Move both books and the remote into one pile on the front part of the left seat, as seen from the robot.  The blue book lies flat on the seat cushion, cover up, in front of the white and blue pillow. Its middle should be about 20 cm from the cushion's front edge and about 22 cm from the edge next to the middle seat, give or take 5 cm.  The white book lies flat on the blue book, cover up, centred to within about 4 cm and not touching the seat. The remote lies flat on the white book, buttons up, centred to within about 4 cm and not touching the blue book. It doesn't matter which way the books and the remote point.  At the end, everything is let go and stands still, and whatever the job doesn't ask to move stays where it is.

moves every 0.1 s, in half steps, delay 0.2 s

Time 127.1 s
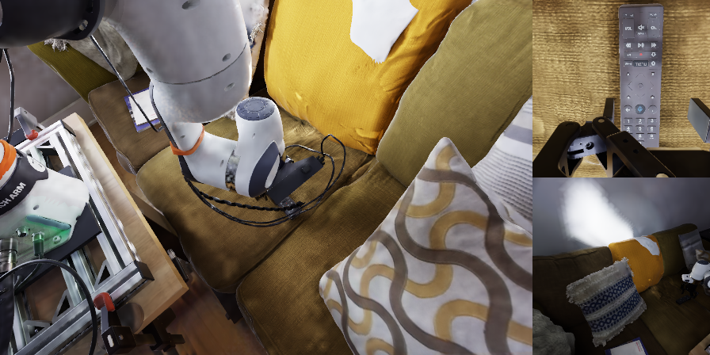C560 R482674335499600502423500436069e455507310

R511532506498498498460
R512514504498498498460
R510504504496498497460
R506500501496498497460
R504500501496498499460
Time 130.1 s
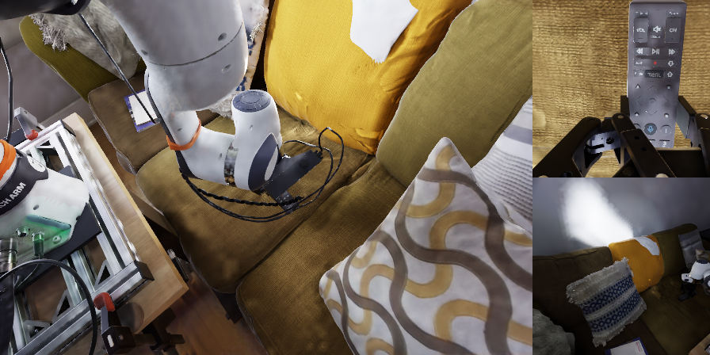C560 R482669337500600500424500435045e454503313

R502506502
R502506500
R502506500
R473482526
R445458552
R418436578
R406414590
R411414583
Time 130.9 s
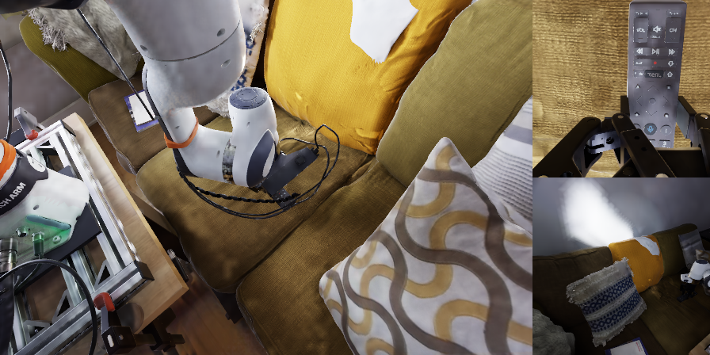C560 R476667342498600501425499434045e452500317

R420418570499504496490e427420612
R427428559501506496490e427430595
R430442553501510496490
R432452556501512496490
R431458560501514496490
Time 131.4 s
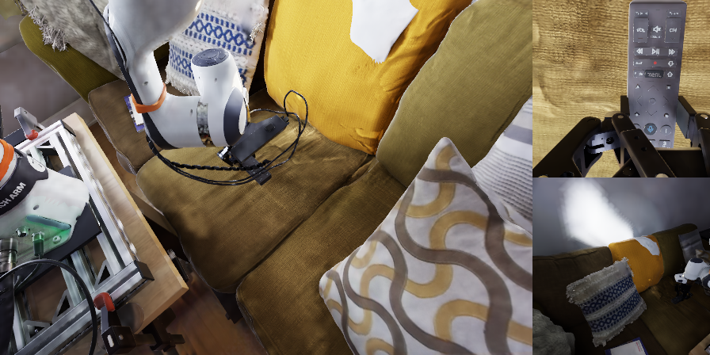C560 R460657357499600500426499433045e442491335

R433464564503514496490
R434468566503514496490
R436472566503514496490
R458474546503512496490
R460476546503512496490
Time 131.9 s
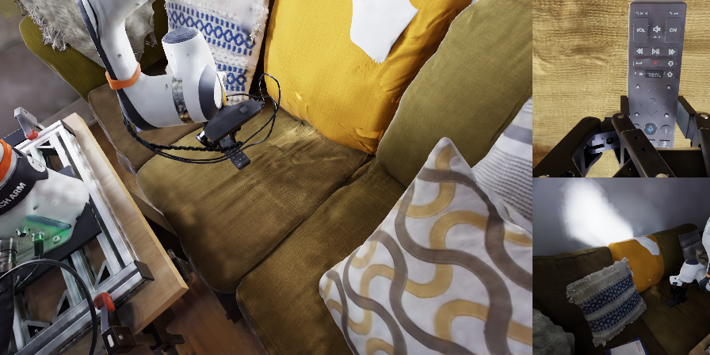C560 R446654369499600499422498437045e432487348

R458476548505512497490
R448476558505514497490
R460478546505512497490
R455478553503512496490
R450478557503512496490
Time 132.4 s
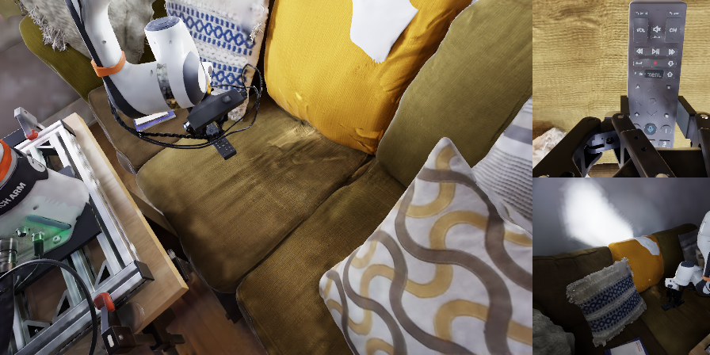C560 R436653378499600499420498440045e424486355

R441476565503512496490
R455478549503510496490
R453478549501512496490
R453478551501512496490e457480515
R446478558500514498490e457480515
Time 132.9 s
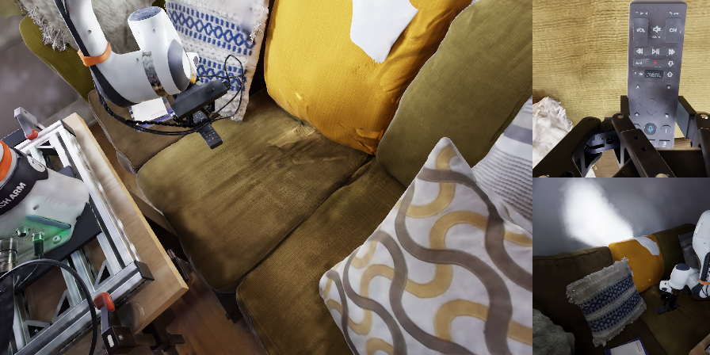C560 R426652388499600501418499443045e417485361

R462480546499510496490
R463482553499510496490
R458482558499512496490
R448482568499512496490
R441484573499512494490
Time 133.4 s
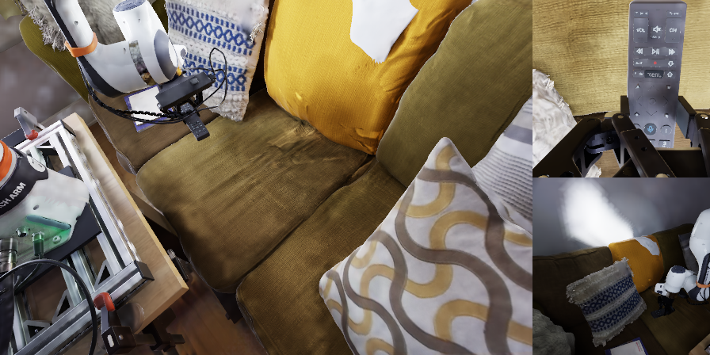C560 R416651396498600501416499446045e411484364

R437486575499512494490
R435488574499514494490
R457488554501512496490
R457492550501510496490
R453496549501510496490
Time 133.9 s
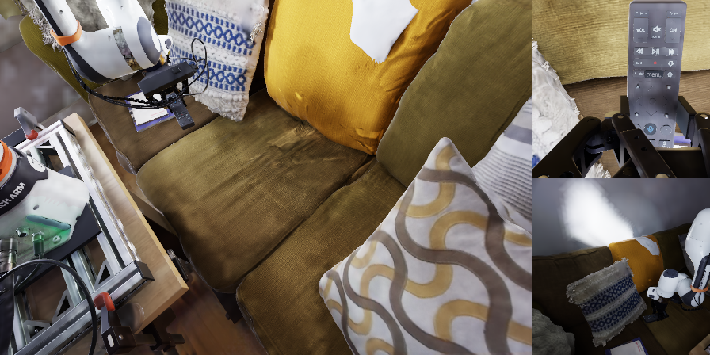C560 R402650409498600501413499450045e403484368

R442498557499512496490
R429504563499510496490
R422508564499508496490
R420514564499506496490
R446514546500506498490
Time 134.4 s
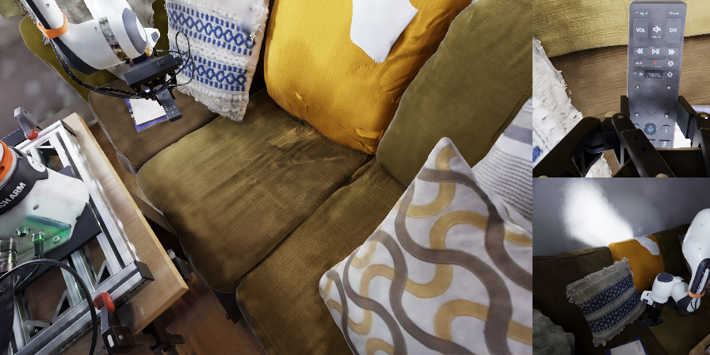C560 R391649417499600501412499452045e397484370

R446518544500506498490
R444522543500506498490
R433524550498506498490
R446520542498506498490
R440522545501506496490
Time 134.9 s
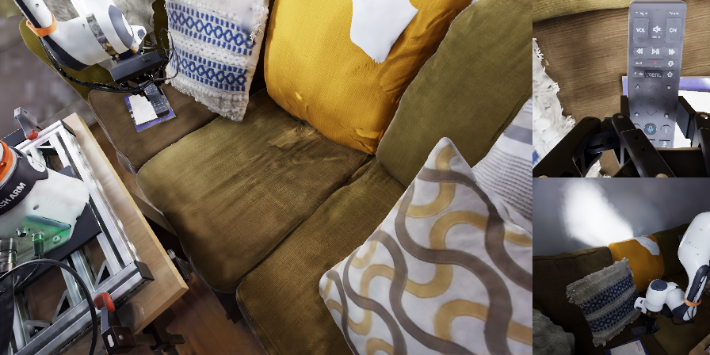C560 R377651425499600501412499452045e389488374

R437524548501506496490
R428528553501506496490e456540523
R428532557498506498490e458548523
R438536557
R453536551
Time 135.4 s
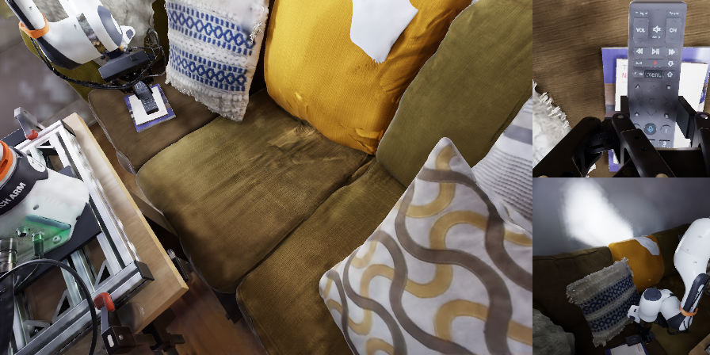C560 R365654431499600500412499453045e384492377

R471532538501506496490
R476530533500506498490
R479526529500506498490
R481524529
R481522527
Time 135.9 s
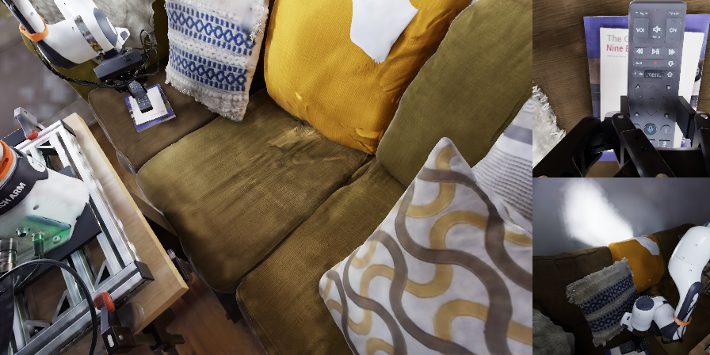C560 R359658437499600500412499453045e380498379

R482520525
R482518523
R482518521
R482518521
R487516518
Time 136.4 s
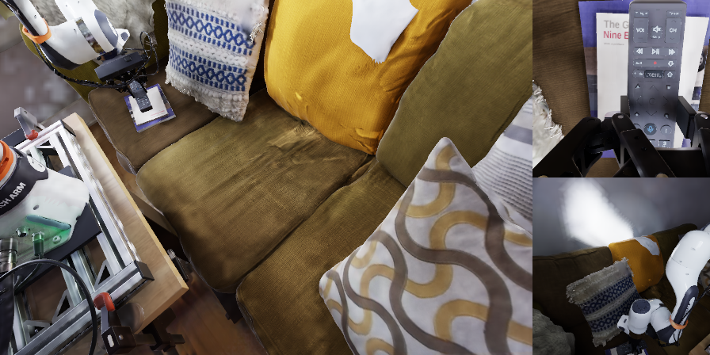C560 R356660440499600501412499453045e379501380

R489514514
R492510511
R495508507
R495506507
R495506505
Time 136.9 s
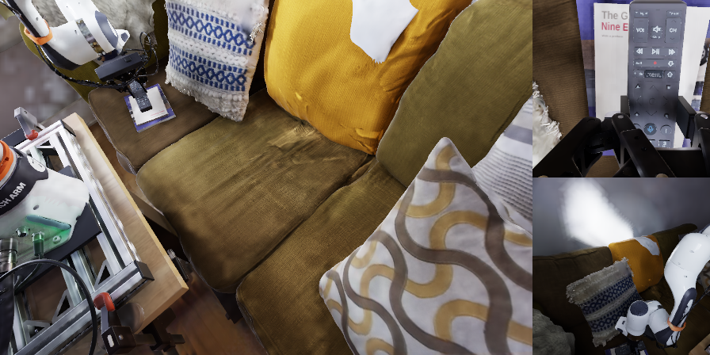C560 R355661441499600501412499453045e379503381

R495506505
R499504504
R504504503
R506502503
R506500501
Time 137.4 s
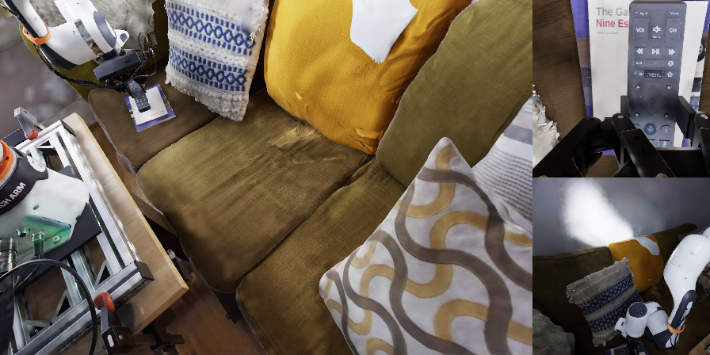C560 R354662442500600500411500455045e377504381

hold
hold
hold
hold
R498516498493500503490
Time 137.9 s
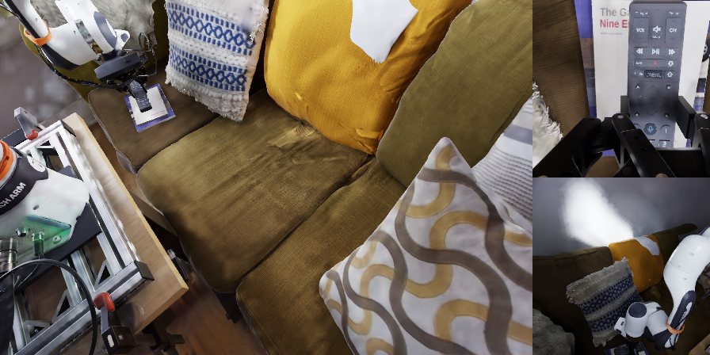C560 R355662442500600500411500455045e377505381

R496530497487500504490
R494540499485500506490
R491542503486500510490
R493540505490498511490
R495534505492498511490
R495530505492498509490
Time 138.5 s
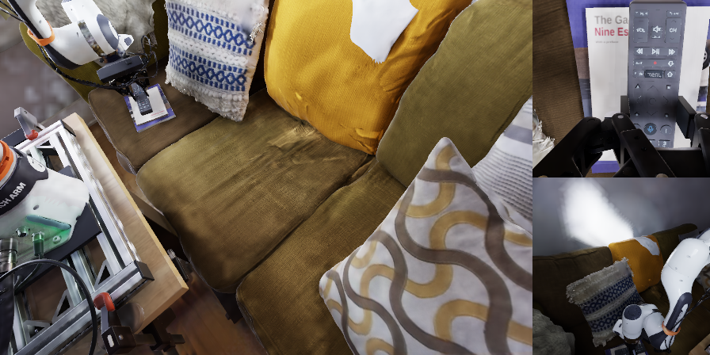C560 R355667441500600493410497457045e378509382

R495520505495496507490
R495518507497496508490
R493518505499496506490
R495518503499496506490
R495514503499496506490
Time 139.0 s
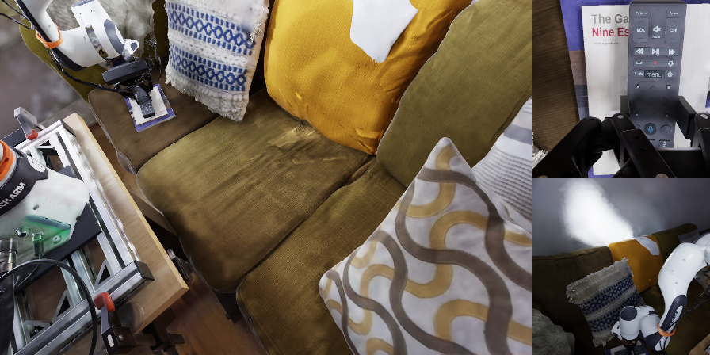C560 R355672441499600490410495457045e379514383

R495508503499496506490
R495504503499496506490
R495502503499496506490
R495500503499496506490
R496500501499496506490
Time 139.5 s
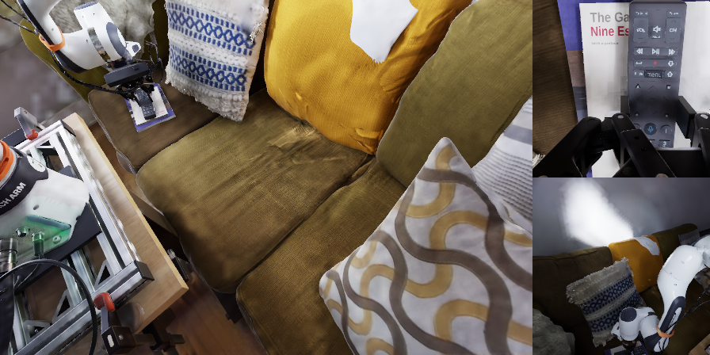C560 R355673441499599490410494457045e380516383

hold
hold
hold
hold
hold
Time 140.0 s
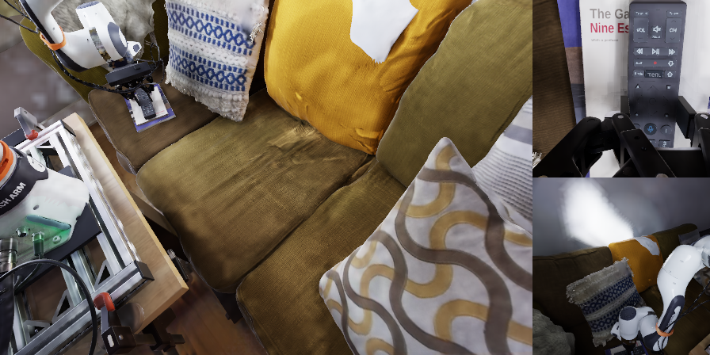C560 R355673442496599490411492456045e381516383

hold
hold
hold
hold
R500500500500500500518
R500500500500500500518
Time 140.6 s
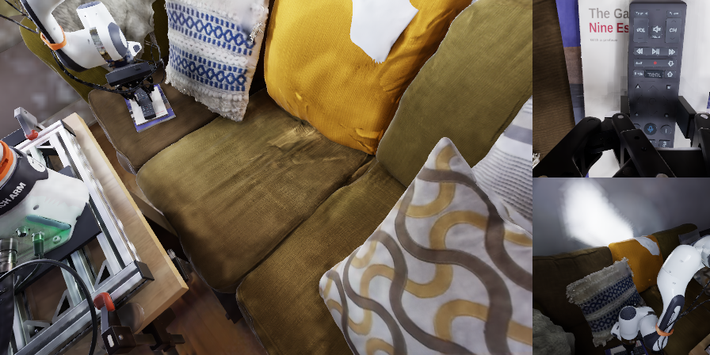C560 R354673442496599490411492456045e381516383

R500500500500500500518
R500500500500500500512
hold
hold
hold
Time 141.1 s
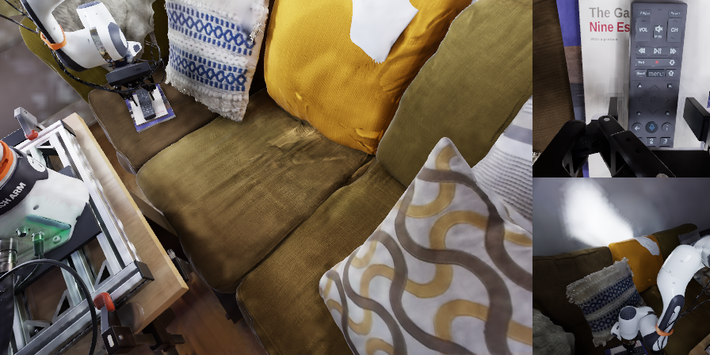C560 R354673442496599490411492456063e381515383

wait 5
R502472502
R501442504
R503402492507500497500
R506366475511500494500
R508342451515502492500
R508330437520502489500
R512370439518502491500
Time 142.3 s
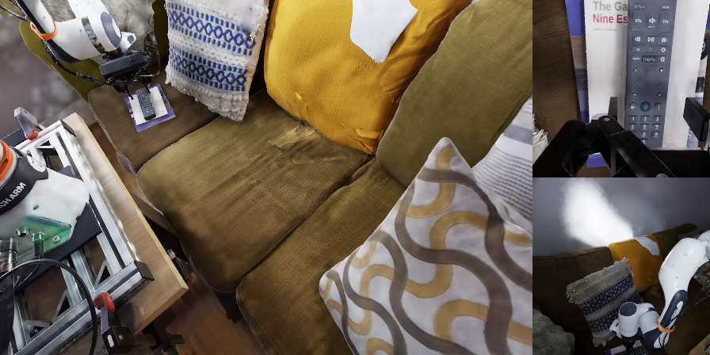C560 R353661443496600493411493455063e381506381

R513412447511504492500
R512452462507504495500
R510476475507504497500
R508488487506504499500
R507490493506504499500
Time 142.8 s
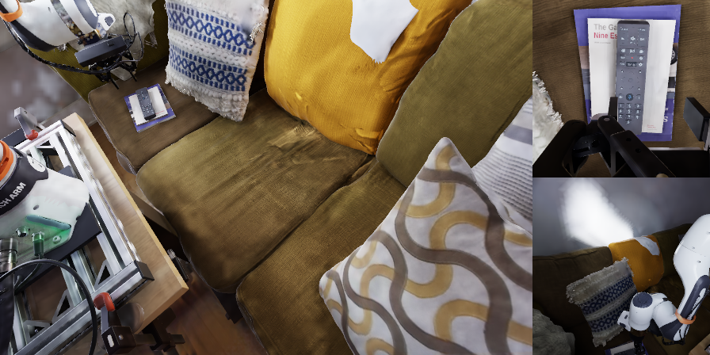C560 R354646437500600497411499454063e378489376

R505490495506502499500
R502490498
R500492500
R498494500
hold
